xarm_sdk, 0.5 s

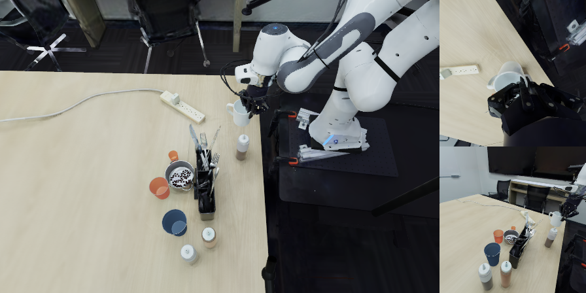R 341 48 207, 9 14 -99, -81 58 0, 9. Camera 390 642 982, 6 -49 -87, -99 -12 0
arm.set_servo_cartesian([341.3, 47.8, 206.6, 179.7, 9.5, -125.6])
arm.set_gripper_position(84)

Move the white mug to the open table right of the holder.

arm.set_servo_cartesian([353.6, -0.9, 99.4, 180.1, 10.1, -125.5])
arm.set_gripper_position(0)
